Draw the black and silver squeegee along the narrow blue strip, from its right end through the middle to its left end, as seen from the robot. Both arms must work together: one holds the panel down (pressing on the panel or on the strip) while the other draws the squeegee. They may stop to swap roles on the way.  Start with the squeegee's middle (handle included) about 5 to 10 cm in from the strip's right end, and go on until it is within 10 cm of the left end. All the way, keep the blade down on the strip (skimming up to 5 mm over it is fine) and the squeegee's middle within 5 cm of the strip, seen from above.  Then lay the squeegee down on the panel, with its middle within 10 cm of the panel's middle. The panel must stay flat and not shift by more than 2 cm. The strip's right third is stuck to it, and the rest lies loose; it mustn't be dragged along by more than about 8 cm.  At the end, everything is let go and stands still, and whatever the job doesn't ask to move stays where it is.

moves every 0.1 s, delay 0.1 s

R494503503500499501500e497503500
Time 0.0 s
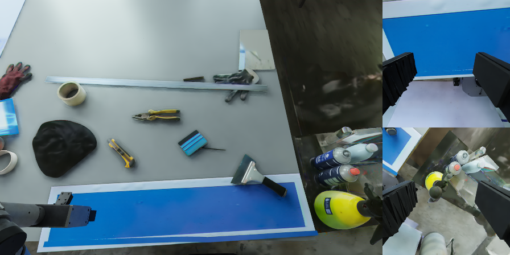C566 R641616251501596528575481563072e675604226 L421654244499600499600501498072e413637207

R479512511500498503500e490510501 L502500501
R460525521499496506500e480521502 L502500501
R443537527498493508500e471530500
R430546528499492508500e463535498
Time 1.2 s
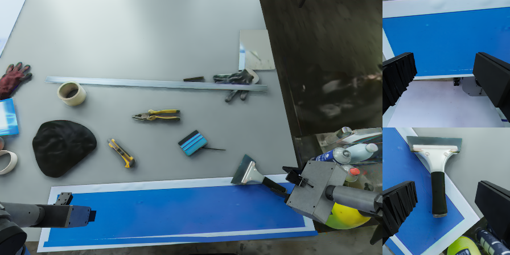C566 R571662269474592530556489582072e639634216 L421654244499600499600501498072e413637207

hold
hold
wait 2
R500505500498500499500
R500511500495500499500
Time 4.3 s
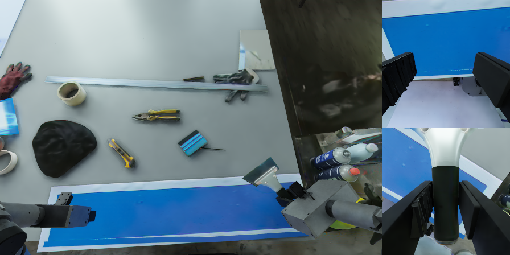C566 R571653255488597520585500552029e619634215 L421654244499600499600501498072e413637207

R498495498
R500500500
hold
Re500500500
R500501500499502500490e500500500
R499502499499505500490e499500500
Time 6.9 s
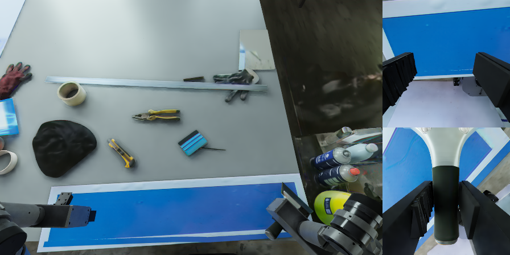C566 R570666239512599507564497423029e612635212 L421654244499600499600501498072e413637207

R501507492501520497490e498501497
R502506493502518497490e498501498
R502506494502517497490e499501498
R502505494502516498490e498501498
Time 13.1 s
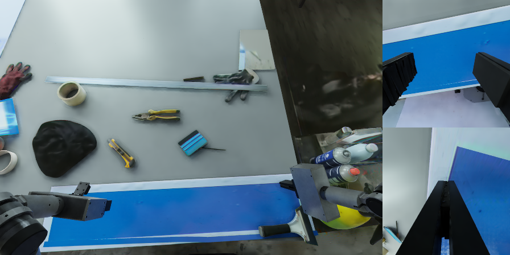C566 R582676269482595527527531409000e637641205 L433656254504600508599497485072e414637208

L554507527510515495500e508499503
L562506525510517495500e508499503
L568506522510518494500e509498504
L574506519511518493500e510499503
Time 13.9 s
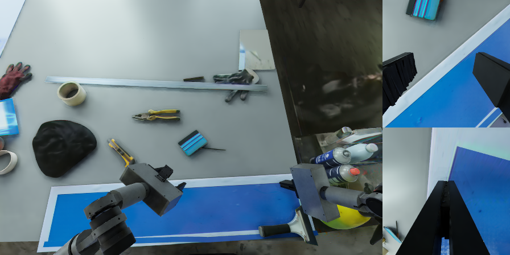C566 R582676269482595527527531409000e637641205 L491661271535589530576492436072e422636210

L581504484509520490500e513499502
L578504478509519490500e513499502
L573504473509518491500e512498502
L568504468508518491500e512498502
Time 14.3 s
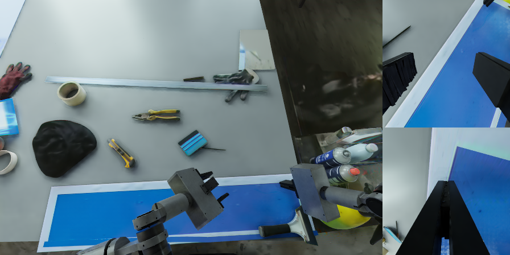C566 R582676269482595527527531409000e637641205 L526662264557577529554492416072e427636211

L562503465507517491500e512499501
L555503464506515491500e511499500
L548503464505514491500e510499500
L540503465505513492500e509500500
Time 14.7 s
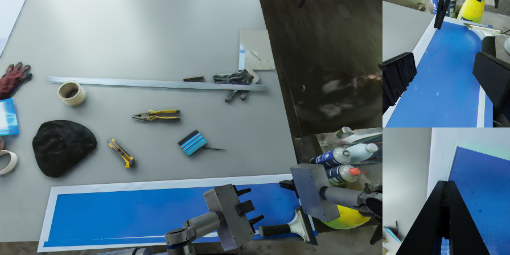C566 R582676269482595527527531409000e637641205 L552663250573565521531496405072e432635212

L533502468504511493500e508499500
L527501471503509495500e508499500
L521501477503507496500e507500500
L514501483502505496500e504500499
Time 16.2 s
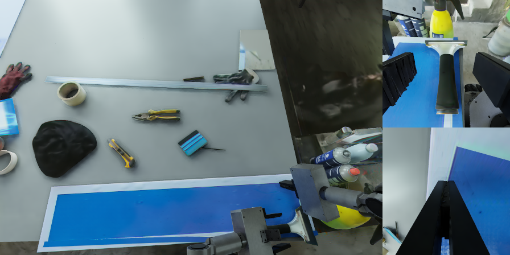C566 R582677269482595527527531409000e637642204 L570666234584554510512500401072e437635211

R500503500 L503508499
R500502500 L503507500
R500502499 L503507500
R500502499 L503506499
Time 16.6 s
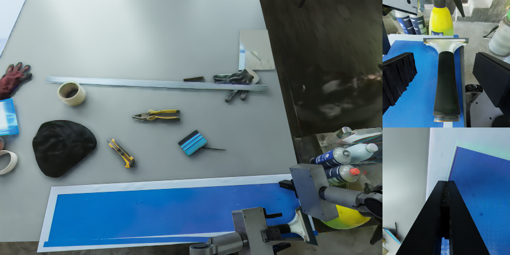C566 R582678269482595527527531409000e637642204 L571669234584553510512500401072e438636210

R500502500 L502506499e501497504
R500502500 L502505500499499500495e501496505
R500502500 L501505501500499501495
L502504500
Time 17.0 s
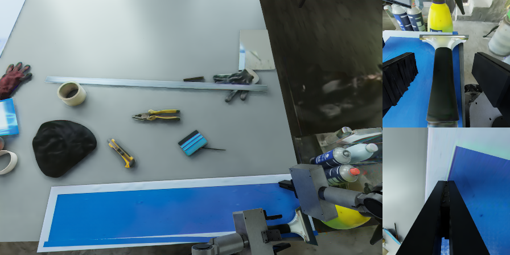C566 R582678269482595527526531409000e638642204 L572672233584554510512499401069e439635211

R500502500 L502504500
L501504500
L501503500
R500501499 L501502500
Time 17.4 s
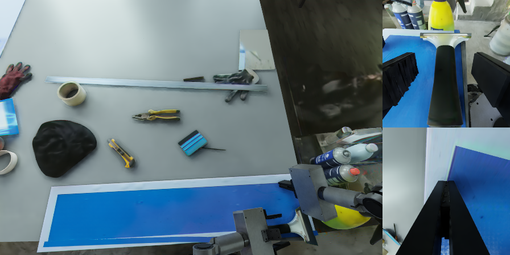C566 R582679269482595527526531409000e638642203 L573673233583554511513500401068e439635210

L501502500500500500485
L501502500500500500485
R500501500 L501503499500501500494e499497505
L500503500e499496506
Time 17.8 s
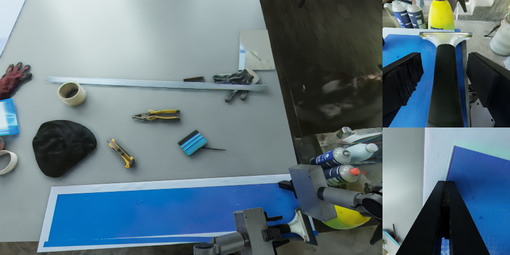C566 R582679269482595527527531409000e638642203 L573674233584554510512500401055e440635210

L500503501
R500501500500501500500 L501502500
L501502500
L500502500
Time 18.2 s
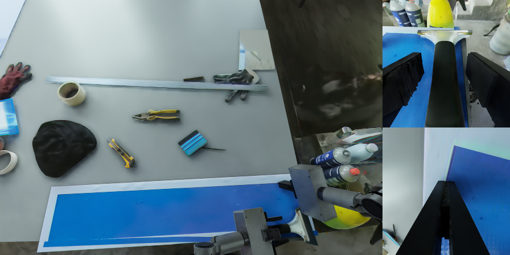C566 R582680269482595527526531409000e638642203 L573675233583554510512500401054e440635211

R500501500 L500502500
L501502500
L501503500
R500501500 L501502500
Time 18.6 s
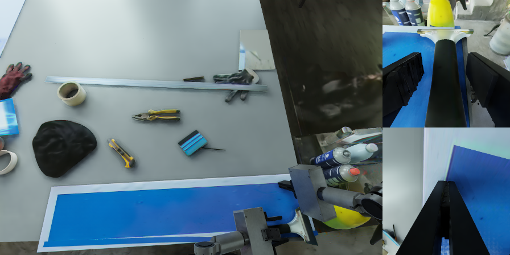C566 R582680269482595527526531409000e638642203 L574676234584554510512500401054e440635211

L500501500500500500460
L500500500500500500460
L500500499500500500471
L500500499500500500471
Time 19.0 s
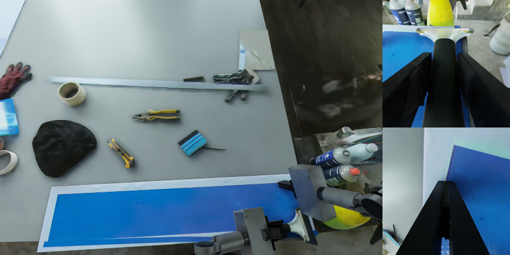C566 R582680269482595527526531409000e638642203 L574677234584554510512500401030e440635211

L500500500500500500471e499497504
Le499497504
hold
hold
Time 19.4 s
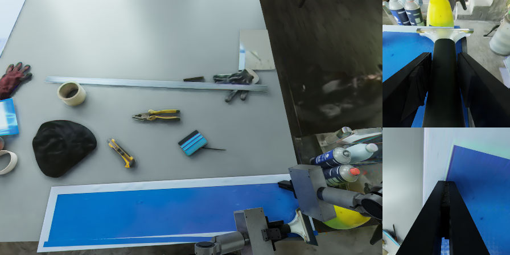C566 R582680269482595527526531409000e638642203 L574677233584554510512500401030e440634212

hold
L501495500499500504490
L502491501499500509490
L505486501499500513490
L507484501499500515490
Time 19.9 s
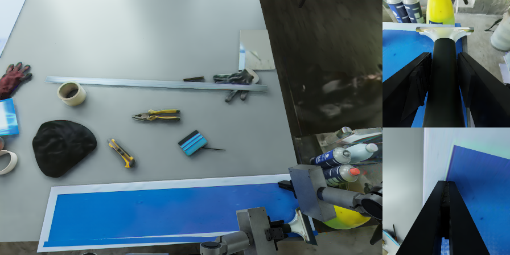C566 R582680269482595527526531409000e638642203 L574675234578562509512499401030e444630216

L509482501499500515490
L510482502498500515490e539457522
L510485502499501513490e536457518
L509487503500501511490
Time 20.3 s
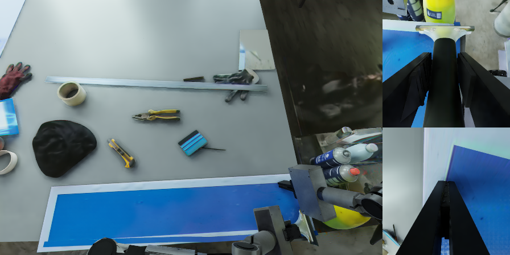C566 R582680269482595527526531409000e638642203 L577669234561579507513499401030e458617224

L504494501500500506490
L500500501
L493503501500501500490
L490502501e489494510
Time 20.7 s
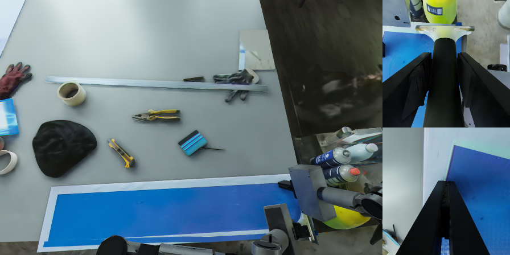C566 R582680269482595527526531409000e638642203 L577667235555583506512500401030e464609227

L488502501500501500490e486493511
L485501502
L485501501500502500490
L485501501
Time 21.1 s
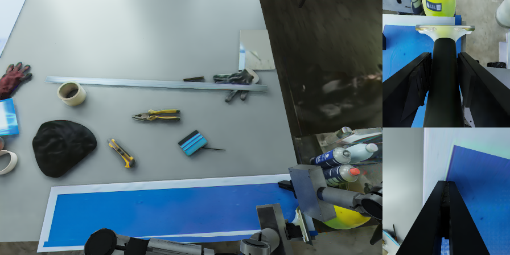C566 R582680269482595527526531409000e638642203 L572668234556583505510499400030e459609230

L485501502500501500490
L485502501
L485502501500502500490
L487501501e487497506
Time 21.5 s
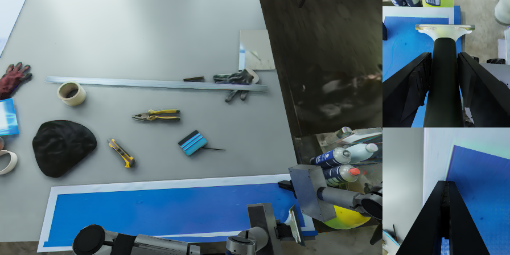C566 R582680269482595527526531409000e638642203 L566668234556583503507499400030e453610231

L487501502
L486501501501501500490
L485501501500502500490
L485501501
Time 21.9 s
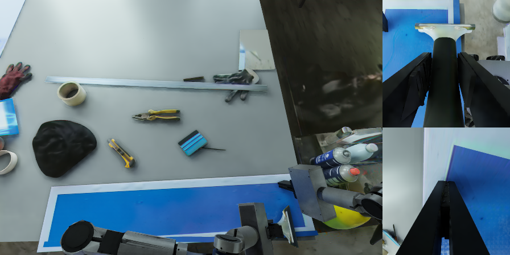C566 R582680269482595527526531409000e638642203 L561668234556583502505499400030e447610233

L485501501500501501490
L485501501500502500490
L486501501
L487501501500501500490
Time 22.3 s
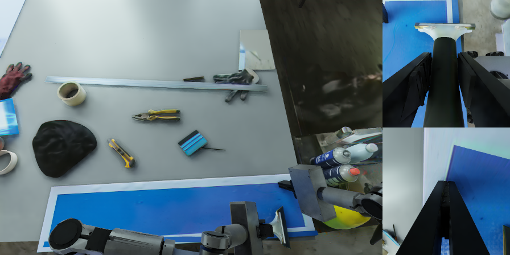C566 R582680269482595527526531409000e638642203 L555669234556583501502499400030e441610234

L487501500
L486501501500501501490
L485501501500502501490
L485501501
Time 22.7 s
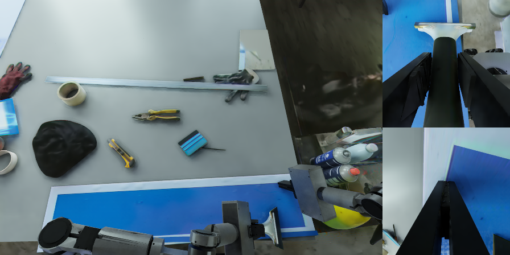C566 R582680269482595527526531409000e638642203 L549669234556583499500499400030e436610234

L485501500500501500490
L485501500
L485501501500501500490
L487501501
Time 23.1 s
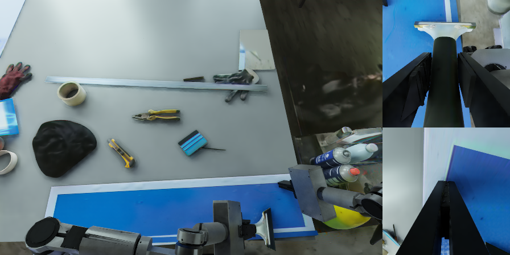C566 R582680269482595527526531409000e638642203 L543669234556583498498499400030e430610234

L487501501500502500490
L486501500
L485501501
L485501501500501500490
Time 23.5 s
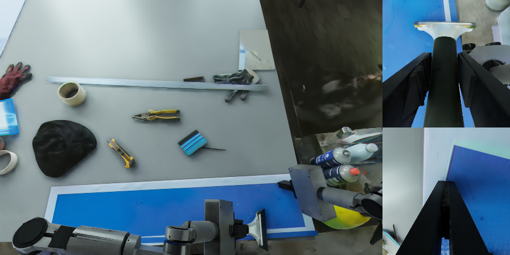C566 R582680269482595527526531409000e638642203 L538669234556583497495499400030e424610234

L485501501
L485501501500501500490
L485501500500502500490
L487501500
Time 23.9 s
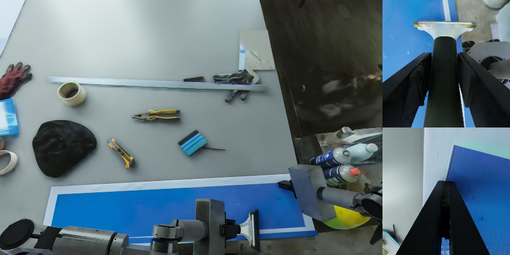C566 R582680269482595527526531409000e638642203 L531669234556583496493500400030e418609233

L487501500
L486501501500501500490
L485501501
L485501501500501501490e487504494
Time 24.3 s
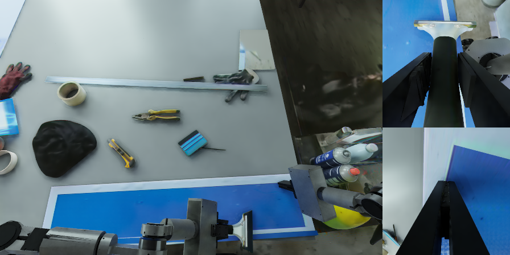C566 R582680269482595527526531409000e638642203 L526670234556583495491500400030e413609232

L485501500e488505494
L486501500499501500490
L485501500
L486501500500501500490
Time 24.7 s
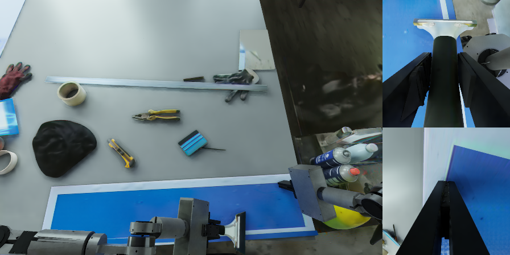C566 R582680269482595527526531409000e638642203 L520670234555583493489499401030e407610230

L487501500
L486501501
L485501500500501500490
L485501500
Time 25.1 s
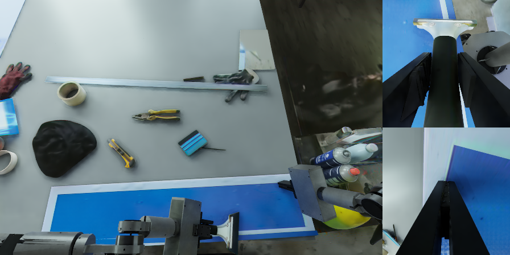C566 R582680269482595527526531409000e638642203 L514670234555583492487499401030e402609229

L485501501500501500490e488503492
L485501500e488504491
L486501499500501500490
L487501500
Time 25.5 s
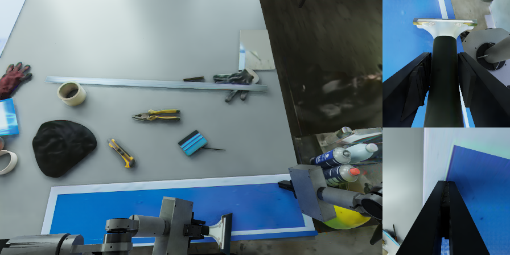C566 R582680269482595527526531409000e638642203 L508670233555583491485500401030e397609226

L486501501
L486501500499501501490
L485501500
L485500501e488502490
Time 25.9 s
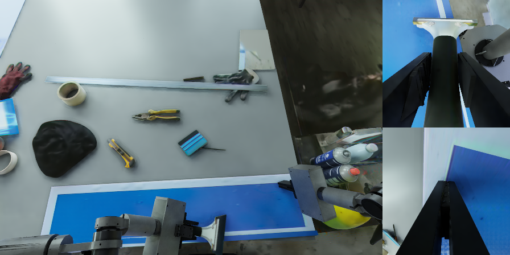C566 R582680269482595527526531409000e638642203 L502670233555583490483499401030e392607224

L485501501500500500490e488503489
L486501499
L485501500500501500490
L487500500
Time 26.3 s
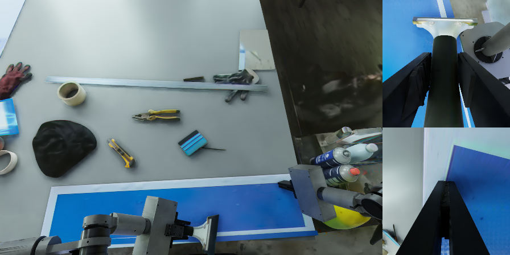C566 R582680269482595527526531409000e638642203 L496671233554583489482499402030e387607221

L487500500
L486501500
L485501500500501500490e490501490
L485501500e490502490
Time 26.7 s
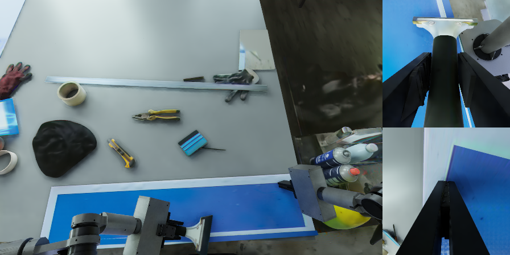C566 R582680269482595527526531409000e638642203 L490671233554583489481499402030e382605218

L486500500
L485500500
L485501500
L487501500500501500490
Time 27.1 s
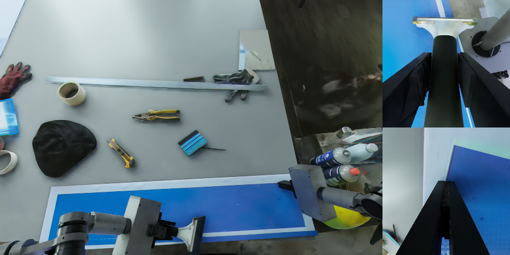C566 R582680269482595527526531409000e638642203 L484671233554583488480499402030e378604214

L487501500
L486500501
L485500500e492500490
L485501500e492501490
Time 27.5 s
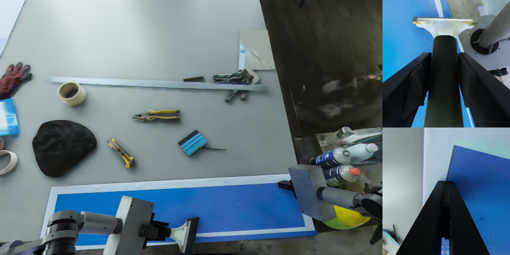C566 R582680269482595527526531409000e638642203 L479671233554583488479499402030e374602211

L486501500
L485501500500500501490
L485501500
L487500500
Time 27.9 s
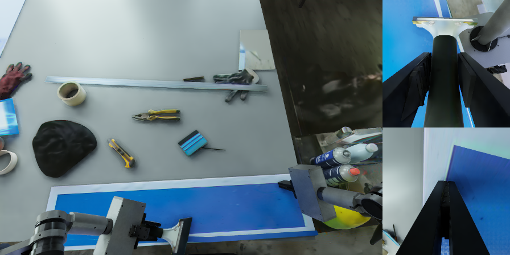C566 R582680269482595527526531409000e638642203 L473671232554583487478499402030e370601207

L487500500499500500490
L486501500
L485501500e493498490
L485501500e493499489
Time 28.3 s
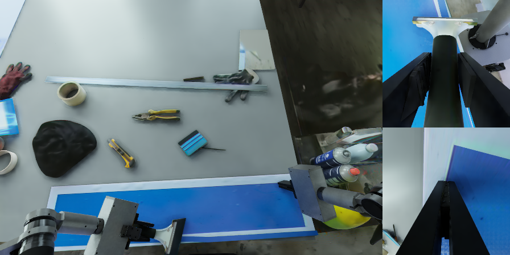C566 R582680269482595527526531409000e638642203 L467671232554583487478499403030e367598205

L486500500
L486500500500500500490
L485501500
L487501500
